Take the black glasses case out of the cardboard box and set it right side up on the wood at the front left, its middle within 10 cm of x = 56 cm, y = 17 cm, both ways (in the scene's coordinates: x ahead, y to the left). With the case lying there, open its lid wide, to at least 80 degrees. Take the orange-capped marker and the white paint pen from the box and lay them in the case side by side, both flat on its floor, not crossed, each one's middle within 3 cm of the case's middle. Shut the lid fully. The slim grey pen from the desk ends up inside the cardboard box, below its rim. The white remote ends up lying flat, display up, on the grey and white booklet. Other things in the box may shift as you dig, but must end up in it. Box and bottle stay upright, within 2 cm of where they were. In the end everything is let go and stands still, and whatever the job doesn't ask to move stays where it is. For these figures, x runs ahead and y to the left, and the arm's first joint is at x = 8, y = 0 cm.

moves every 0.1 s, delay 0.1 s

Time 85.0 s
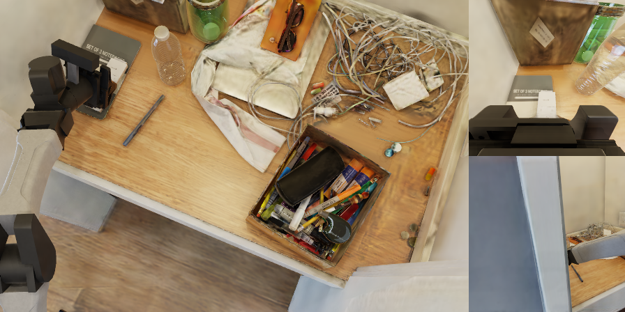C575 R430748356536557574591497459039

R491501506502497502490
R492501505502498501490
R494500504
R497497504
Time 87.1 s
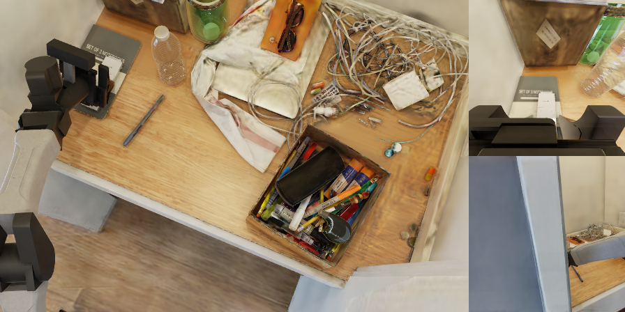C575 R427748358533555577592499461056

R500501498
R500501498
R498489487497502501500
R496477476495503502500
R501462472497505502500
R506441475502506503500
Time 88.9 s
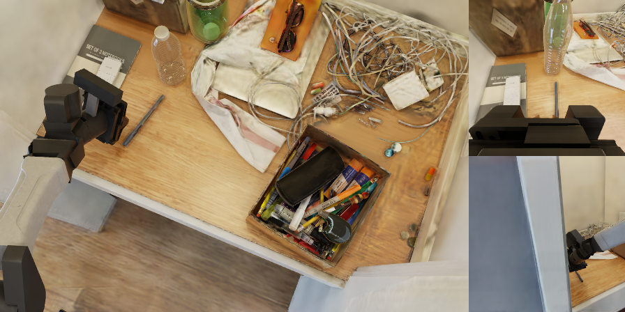C575 R443744331540567562585498447028

R511490485499505502500
R510487487500505502500
R508485489500504502500
R508485489500504502500
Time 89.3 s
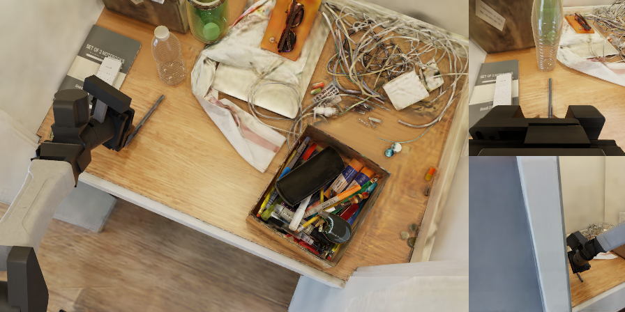C575 R445746328541569560583498445028

R507486490500504501500
R505487490500503501500
R503486492500503501500
R503485493
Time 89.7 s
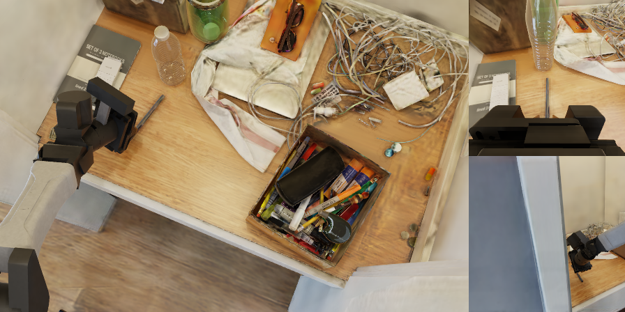C575 R446746327542569559583497444028

R503484495501503501500
R503484495
R503486495
R503492495
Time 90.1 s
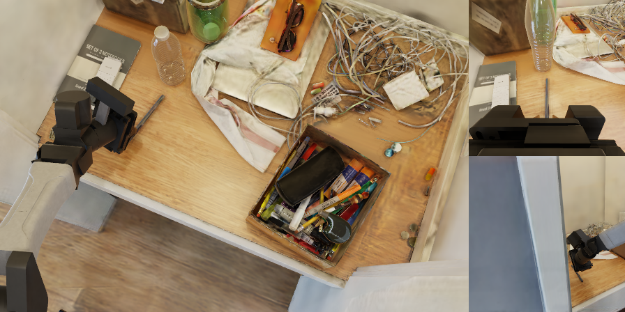C575 R447743327542569559582499443028

R502500495
R501506495
R500508496
R500506498
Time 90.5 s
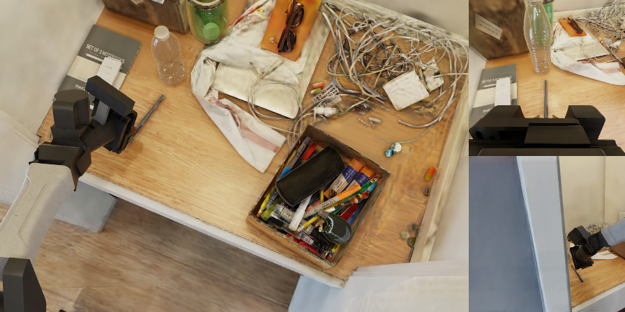C575 R447741326542569559581499442028

R500504500
R500503501
R500503501
R500504501
R500503501
R500503501
R500503501
R500503501
R500503501
R500503501
R500503501
R500503501
R500503501
R500503501
R501511504
R502516507
R502518509502500500500
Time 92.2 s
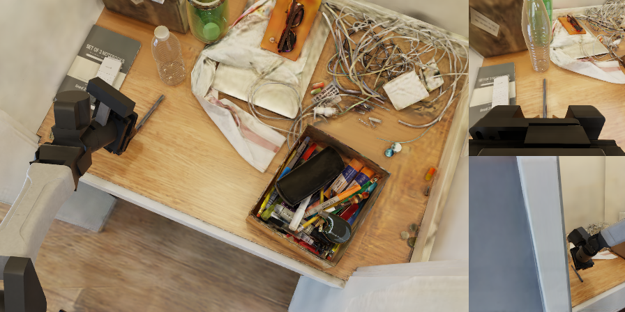C575 R447744325543570557581498442028

R503513511503500500500
R504504513505500500500
R504500514506500500500
R504499514506499500500
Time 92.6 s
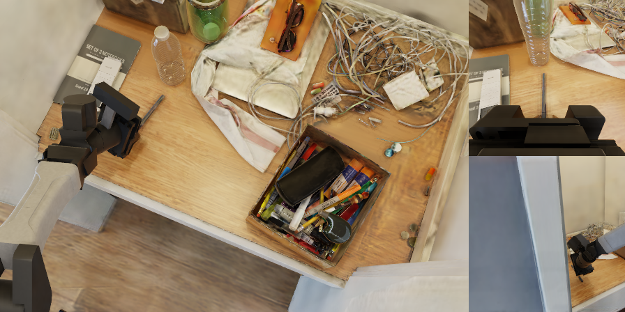C575 R448750325543572555581497442028

R503500513506499500500
R502501512505499500500
R501502511504499500500
R501501510504499500500
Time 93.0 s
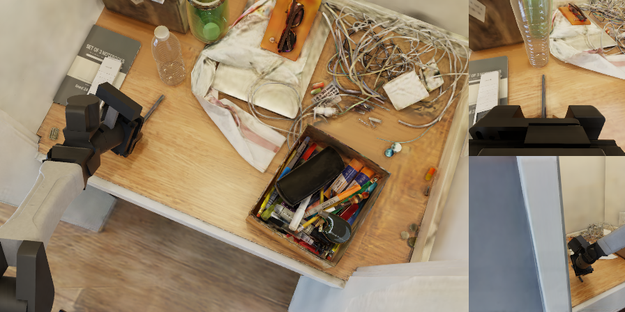C575 R449752327543570557581498441028

R500498509503499500500
R501495509504499500500
R500495509504499500500
R500495509504499501500
R500495509504499500500
R500496509504499500500
R501495509504499500500
R501496509504499501472
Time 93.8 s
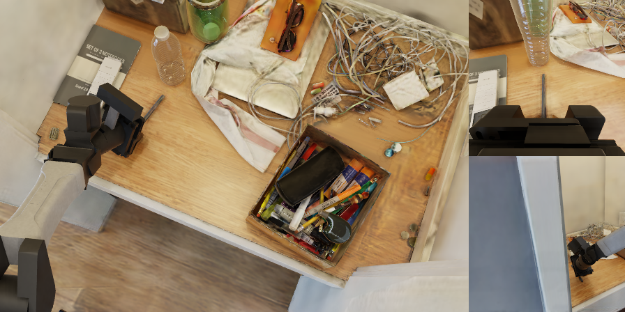C575 R449753327543570557581498441028

R500496508503499501472
R500496506502499501485
R499496505502499501492
R498496504501498500492
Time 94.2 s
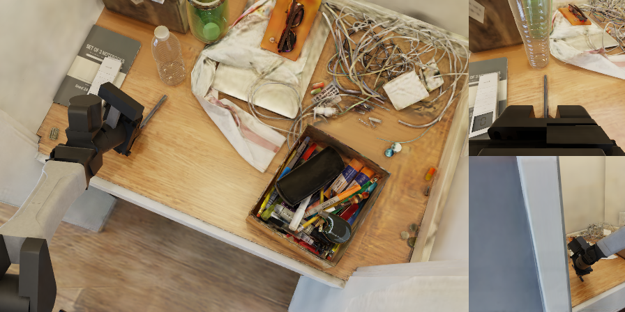C575 R449753328543569558581499441008

R498497503501499500492
R498488496497499500492
R497479489494498501492
R500462490497497500492
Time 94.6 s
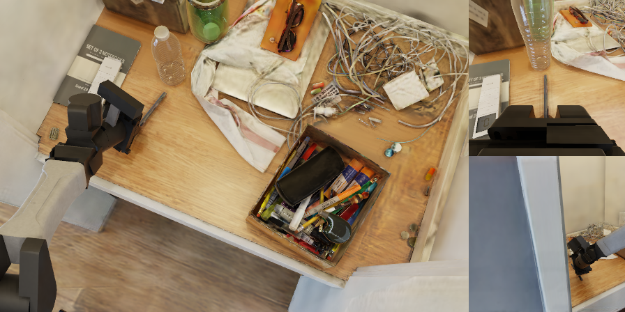C575 R449751329542569559581500442008

R504447492500496499492
R514442484502497499492
R524439478504497498492
R524449476504498499492
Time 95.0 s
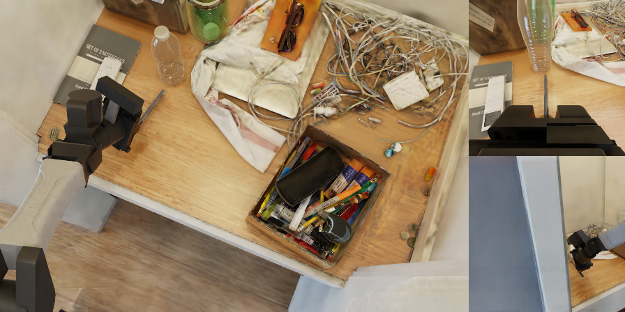C575 R451744328540569560583500444008

R526467468
R526482467499499499492
R527488463
R519486473
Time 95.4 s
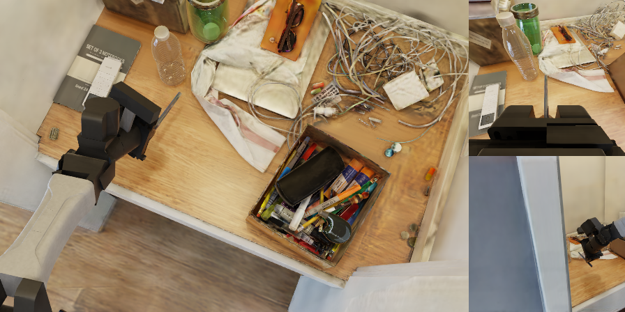C575 R462737319541569560582500443008

R521481476502501499492
R523479477503502498492
R528481471502503498492
R522483476502502498492
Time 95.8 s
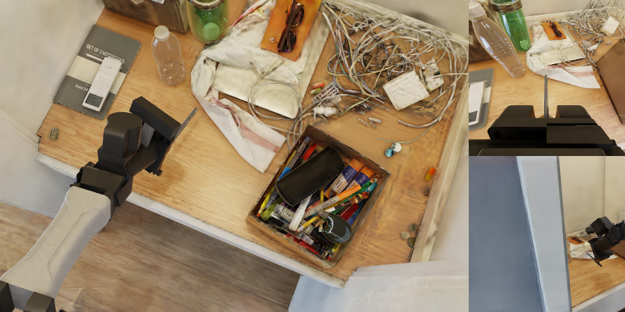C575 R471736312543570558581500441008

R522487476502502498492
R518489478502501499492
R516490477
R513489481502500499492
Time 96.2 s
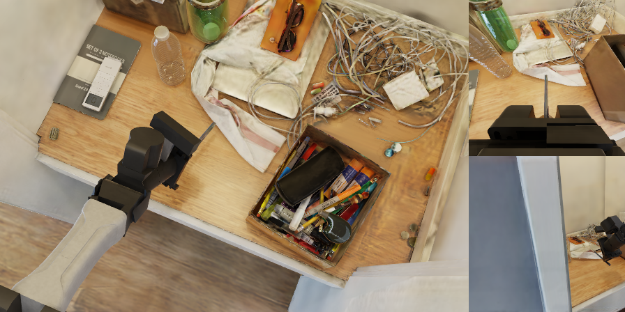C575 R478738306545570555578499438008

R511489484
R507488488503499498492
R504489490503499498492
R503489491502499498492
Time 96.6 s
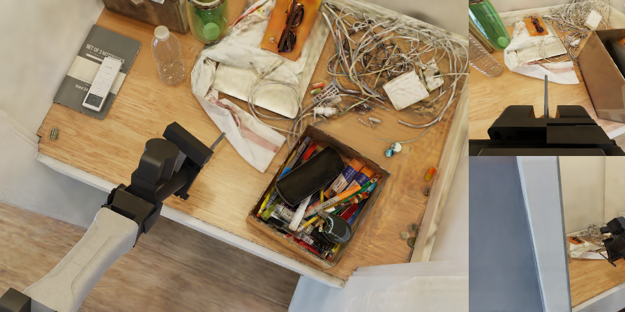C575 R483740301545571554578499437008

R503488491503499498492
R504488491503499498492
R503490490
R503489490
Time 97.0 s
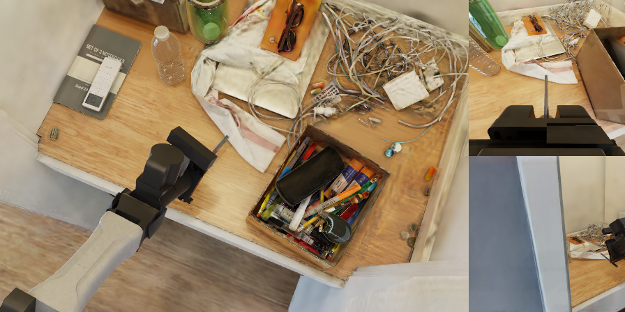C575 R485741300545570555578499437008

R501487493502500498492
R499486494
R498486495
R498486495
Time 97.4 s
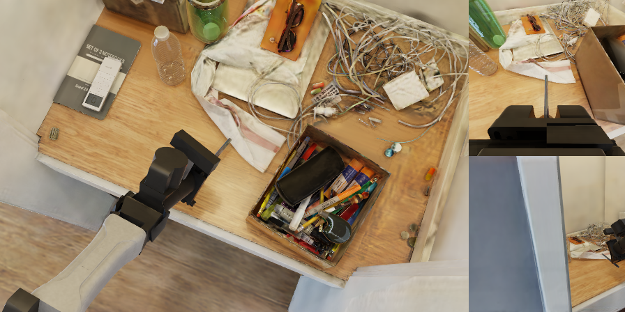C575 R486742299545570555578499437008

R498486495
R497486495
R498487496
R499489498
R499495499
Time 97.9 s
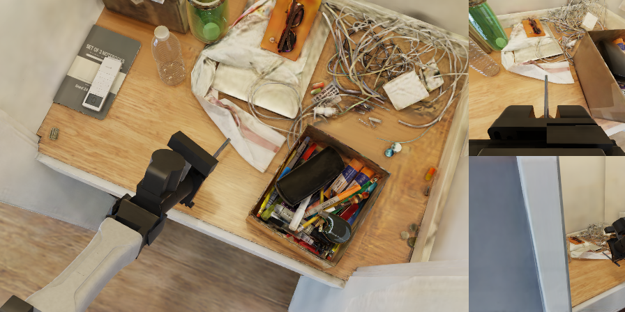C575 R485738299546568557578500437008

R499502498
R498505498
R498504499
R499502500
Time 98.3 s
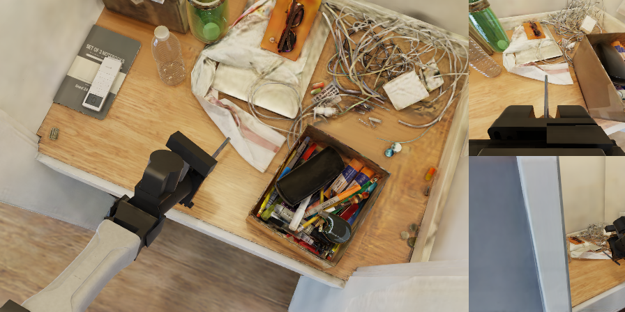C575 R485738298546568557578499437008

R500502500
R500502500
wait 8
R499512499
R498521498
R498524498
R498528497
R499528498
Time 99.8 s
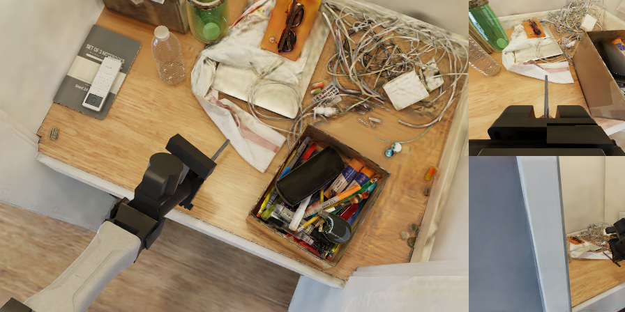C575 R485740298546568557578500437008

R499526498
R499523499
R499521500
R500516500
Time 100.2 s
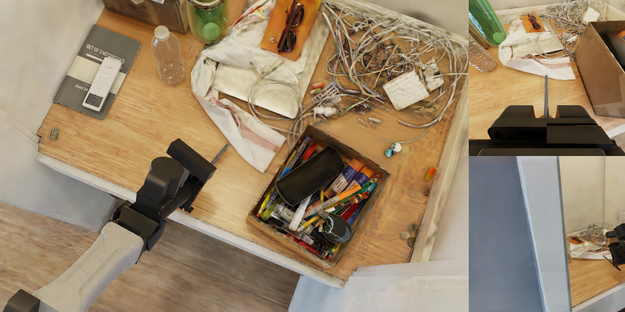C575 R485745297546568557578499437008

R500517500
R499518499
R499521499
R498520497
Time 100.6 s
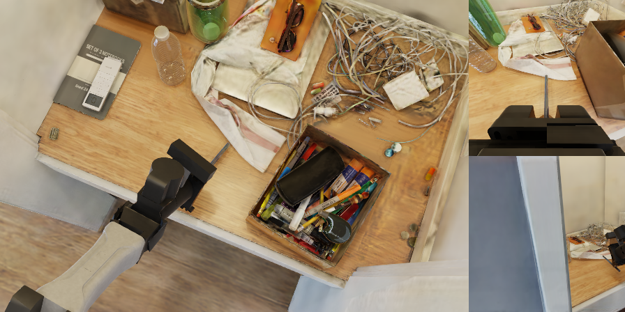C575 R485746298546567557578500437008

R498518497
R499514498
R499512499
R499512498
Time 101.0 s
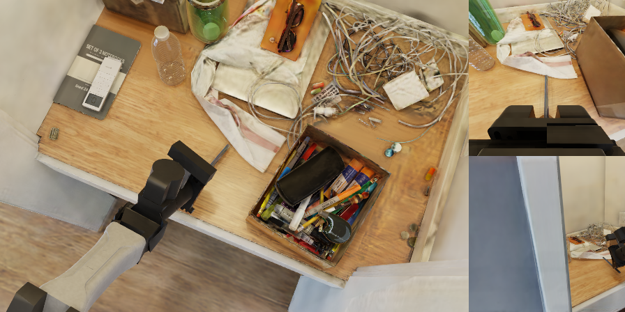C575 R485748297546568557578500437008

R499513498
R499512498
R499508498
R499503499
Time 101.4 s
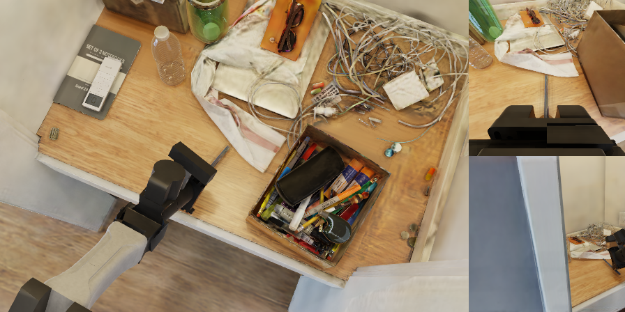C575 R484752297546569556578499437008

hold
R501498501
R500498501
hold
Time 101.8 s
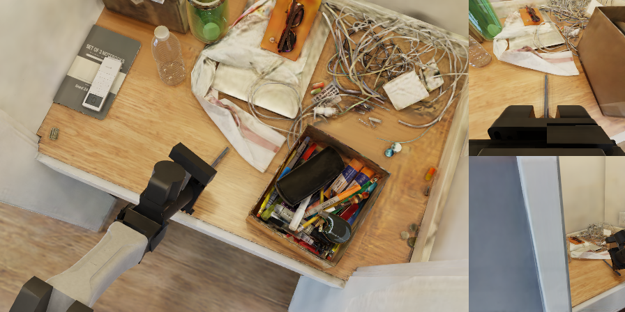C575 R484752297546569556578499437008

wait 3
R500499500500500500516
R500499500500500500516
R500499500500500500515
hold
hold
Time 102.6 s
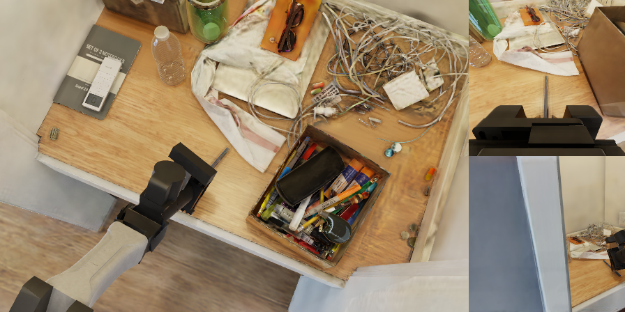C575 R484752297546569556578499437024

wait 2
R496495490495500502500
R491492480490501505500
R493476479490502506500
R498456483493503504500
R510439492498505502505
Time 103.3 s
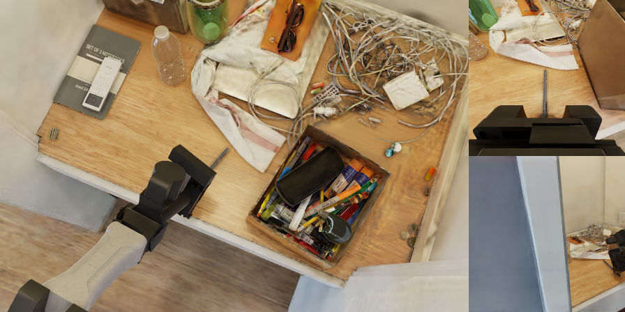C575 R482750292542575550578498437024

R520429501503506500505
R527432501504507499516
R528440497504507499512
R523454491501506501523
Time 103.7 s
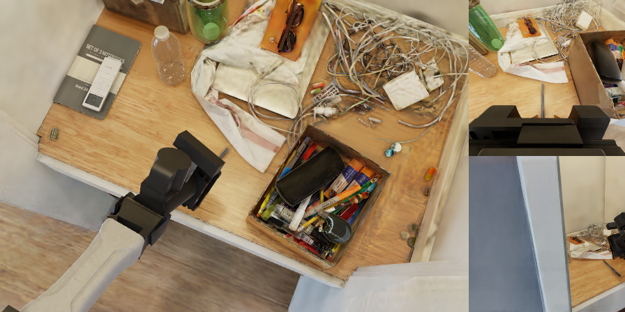C575 R489733296546571552576499434038

R520462489499505503515
R523466489500504504521
R528467491501504504510
R534475492501505503511
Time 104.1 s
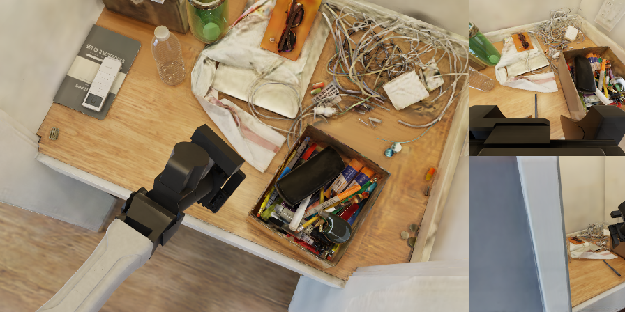C575 R499720295551569552571501429072

R537484494501505503500
R536496495500504504500
R536509493499504505500
R537514492498504505500
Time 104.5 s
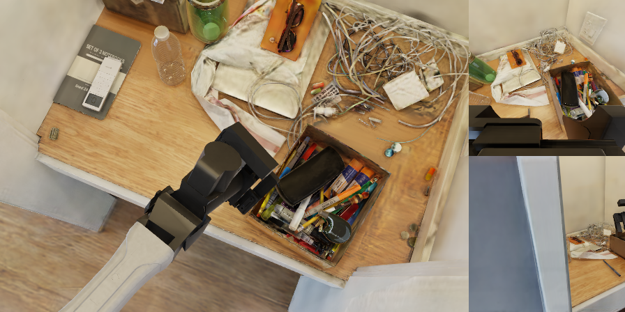C575 R513712295555565552566504425073

R538514492499505504500
R538515493499505504500
R534516494499504504500
R529516495499503504500
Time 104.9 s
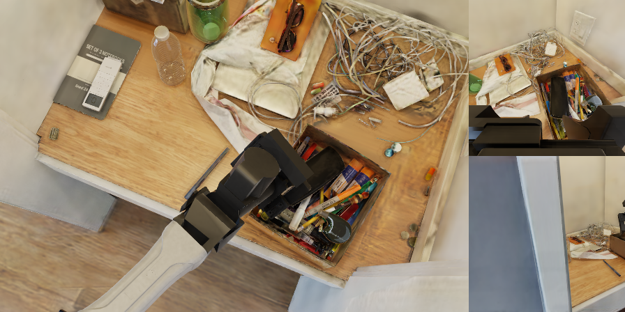C575 R527715294559565549561505421073

R520516495499502504500
R515516496499501505500
R511515498499501505500
R511515499500501504500
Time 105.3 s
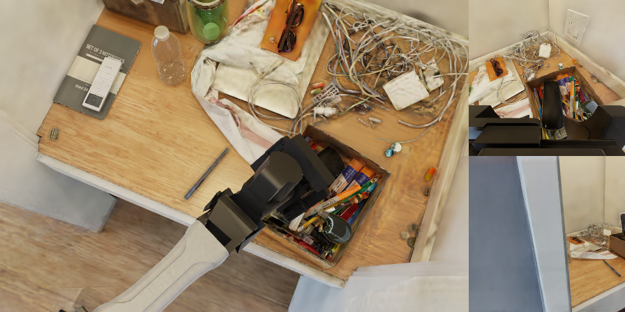C575 R533718293559565548559506419073

R508515498499501505500
R508514497499501505500
R508512498500501504500
R507512497500501504500
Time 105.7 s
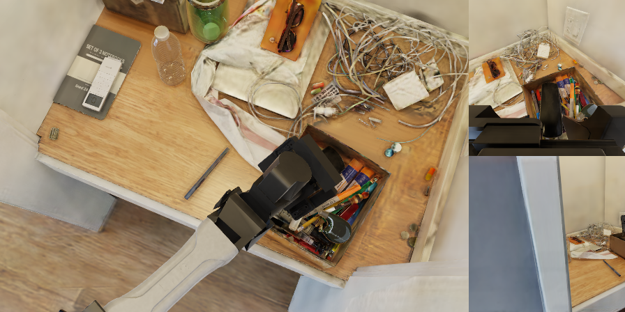C575 R536720294559565548558507419073

R507513497500502504500
R506512498500502504500
R504510498500501504500
R503508498500501504500
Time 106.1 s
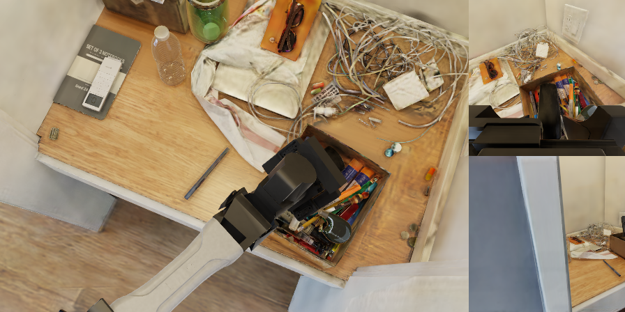C575 R538722294559565547557508418073

R502506498500501503500
R501506497500501503500
R501507496499501504500
R501507497499500503500
